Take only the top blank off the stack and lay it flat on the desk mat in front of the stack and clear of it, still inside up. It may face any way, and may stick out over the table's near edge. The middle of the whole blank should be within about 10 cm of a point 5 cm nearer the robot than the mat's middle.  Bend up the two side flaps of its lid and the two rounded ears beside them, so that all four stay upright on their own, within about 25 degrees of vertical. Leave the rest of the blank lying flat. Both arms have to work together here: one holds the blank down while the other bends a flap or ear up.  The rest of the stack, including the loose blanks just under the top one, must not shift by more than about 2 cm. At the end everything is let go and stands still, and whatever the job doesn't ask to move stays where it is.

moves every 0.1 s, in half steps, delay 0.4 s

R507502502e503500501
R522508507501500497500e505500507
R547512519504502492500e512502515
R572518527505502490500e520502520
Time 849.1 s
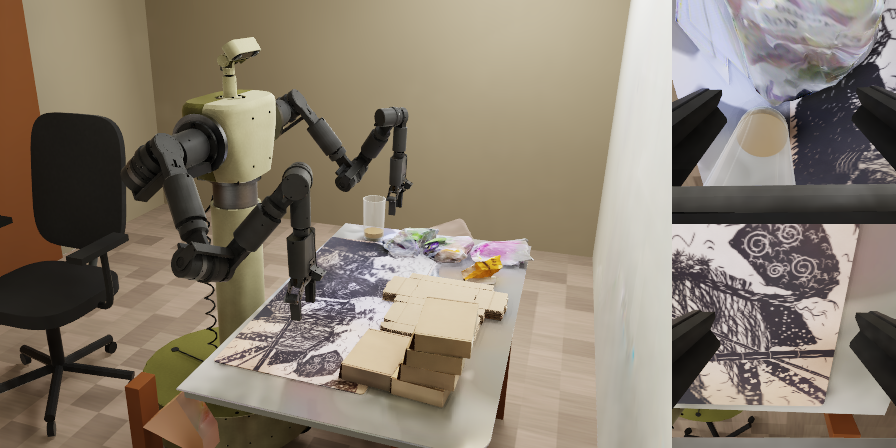C520 R486685596501600501468501405079e438649586 L558689789498600499466498406079e525654820

R591522532504502488500e527498526
R609526541505502485500e531498533
R620528547505502483500e536496540
R628530553501502480500e538494544
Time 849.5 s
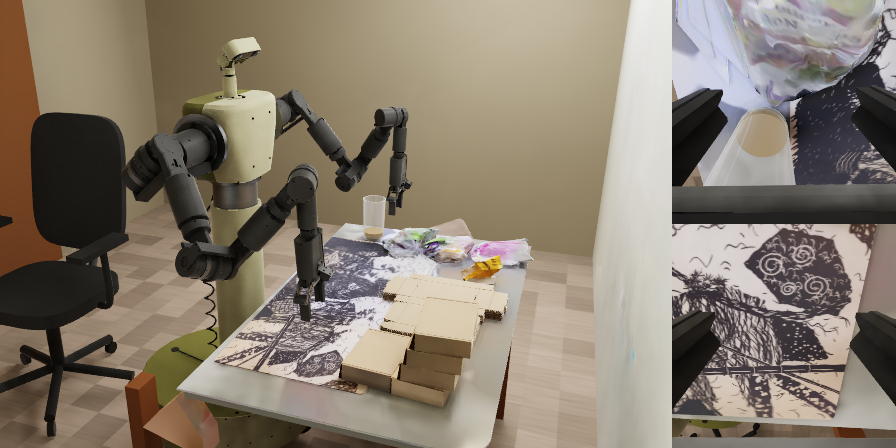C520 R496687600506600504467506406079e441649589 L558689789498600499466498406079e525654820

R634530557499500479500e539490547
R635530559497500480500e543486552
R634530561492498479500e542484555
R630526563490496478500e540480556
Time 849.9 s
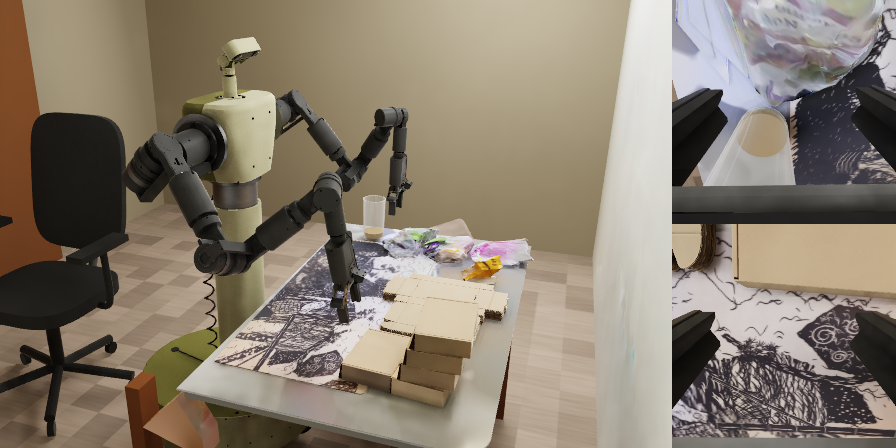C520 R522693609519598506466513407079e449648597 L558689789498600499466498406079e525654820

R621522562490494478500e535480555
R614518560487492477500e533480554
R601514559485492478500e528478552
R592504560485490478500e525478550
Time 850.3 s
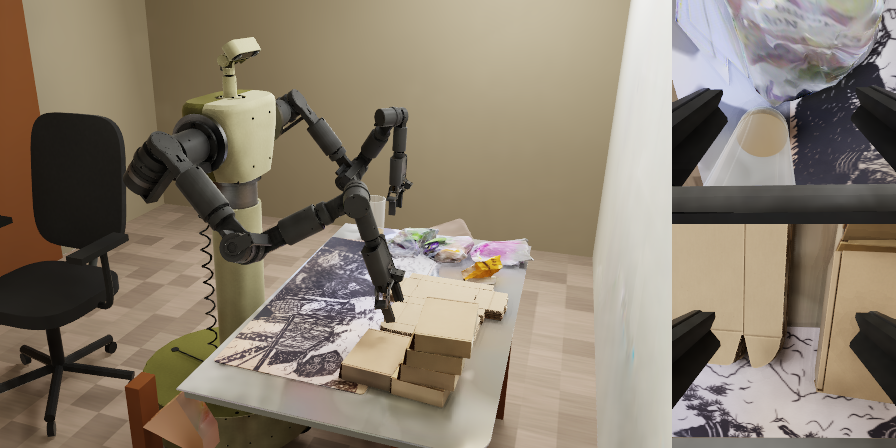C520 R551699622535594502469514406079e457644608 L558689789498600499466498406079e525654820

R583498557483488478500e522478547
R570496551484488480500e518480542
R557494545487490483500e513482536
R544494537491492486500e510486528
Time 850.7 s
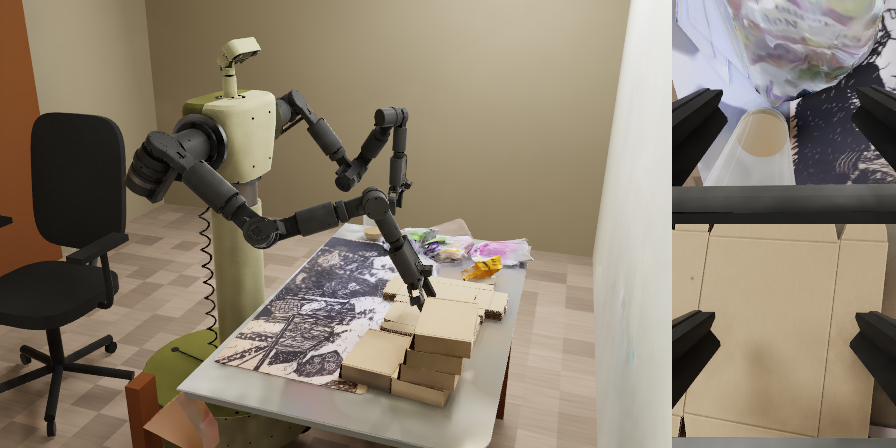C520 R574701635550586496477509403079e463640619 L558689789498600499466498406079e525654820

R532494529492492490500e505492519
R516498515495496493500e502496510
R504502505e500500500
R497504499
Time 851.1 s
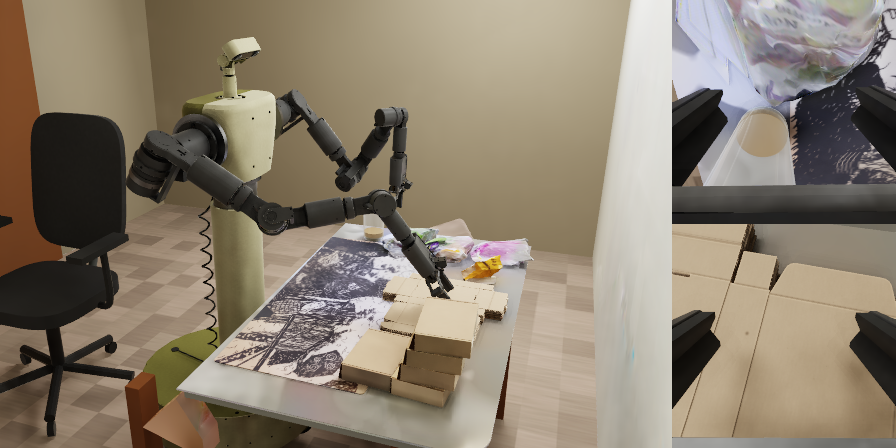C520 R587699644561579492485502401079e467636627 L558689789498600499466498406079e525654820

R497502497
R497504497
R497504499
R499504498
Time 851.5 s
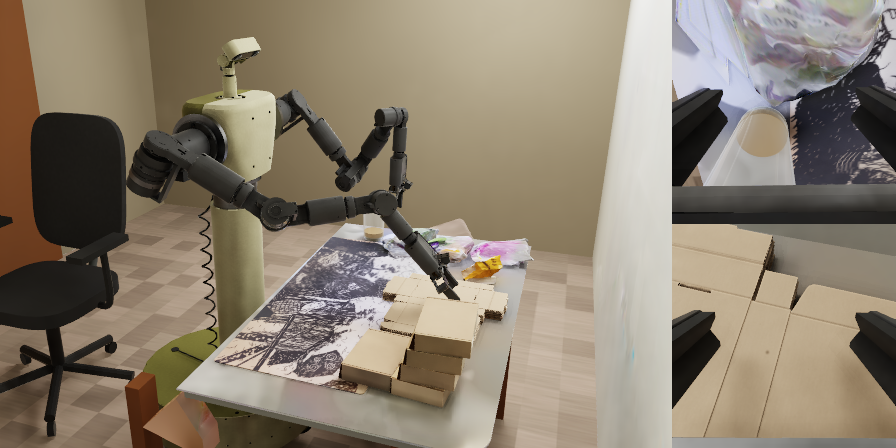C520 R589699647564576492487500401079e467635629 L558689789498600499466498406079e525654820

hold
hold
hold
hold
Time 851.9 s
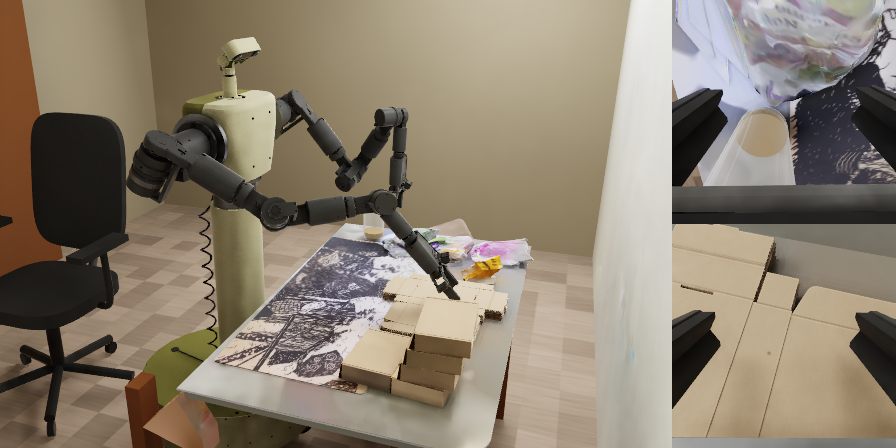C520 R589699647564576492487500401079e467635629 L558689789498600499466498406079e525654820

hold
R503512497500500500481 L500496489497508499460
R506522493500500500481 L498492477497514497460
R505516496500500500486 L498494484499510498461
R502516499 L499496481497510499481e511488517
R500524500500500500505 L499494475495514498500e513484525
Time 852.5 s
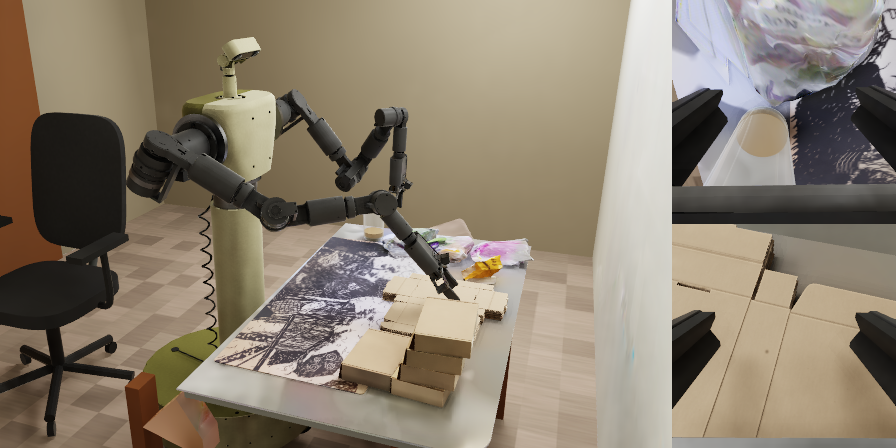C520 R590700646564576492487500401075e467635629 L558688789498600499465498406070e525654820

R498530501 L499492475496518495505
R500528500 L499492475496516495500
R500522500 L499492479497512497500
R501518502 L499494481497512499500e513484517
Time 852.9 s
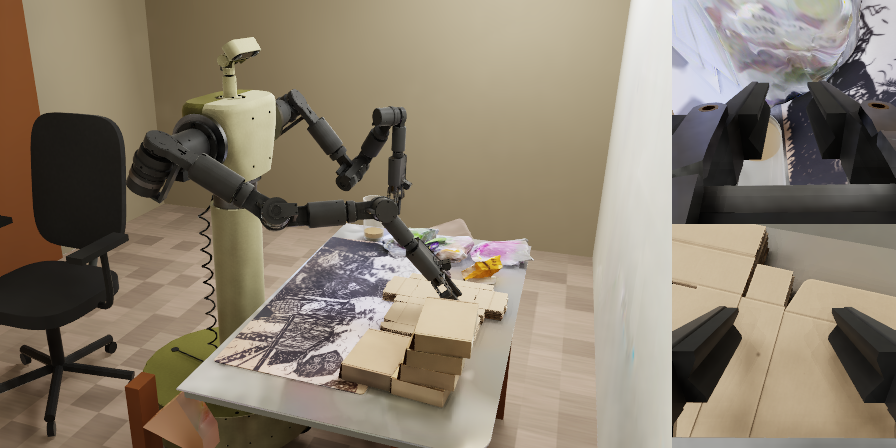C520 R590705645564576491487500401058e467635630 L557687784499600497456497410028e527653820

R501522502 L498494477497514497500e514480520
R496516501 L499494479497514497500
R490508502 L500494477497514497500
R481506507 L499494475497514497500
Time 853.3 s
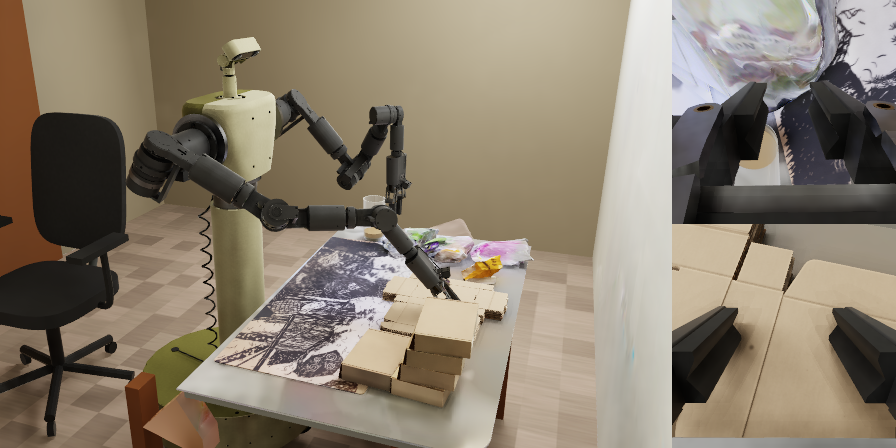C520 R590709645564576491487500401059e467636631 L557686779501600494446495416029e528651821

R474506510 L498494473497516497500e509486507
R473506508 L498494477497514497500e510484511
R472506506 L499494479497514497500
R471506509 L499494475495516498500
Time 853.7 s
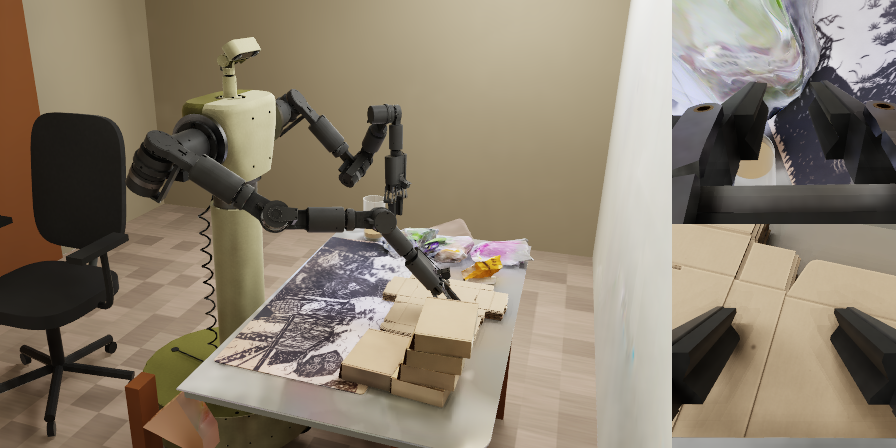C520 R590709647565575492488500401060e466638631 L557685775503600492438495422029e530648823

R475506507 L500496477497514497500
R475506507 L500496477497514497500
R471504509e489510483 L499496475497516497500
R475504507e492508484 L498498477497512497500
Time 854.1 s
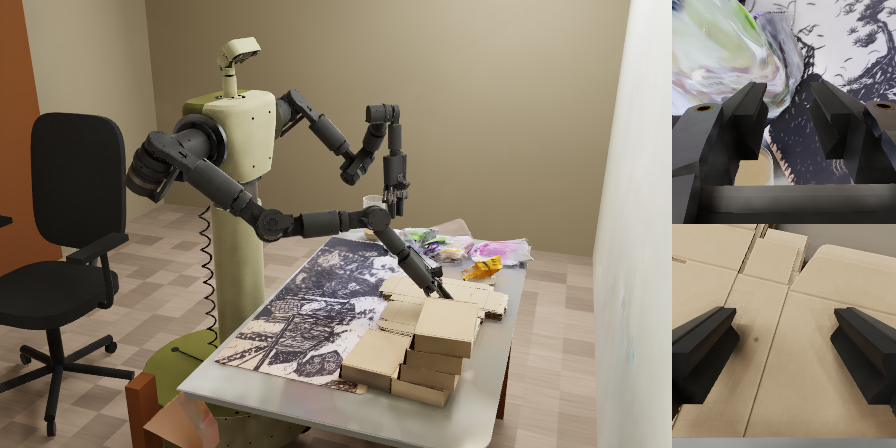C520 R585709649565575492488500401060e463643628 L556683769504599488429494430029e531646823

R475504507 L497498475497512497500
R471504509 L498498473495516498500
R473506508 L498496477495514498500
R475506507 L498498477497514497500
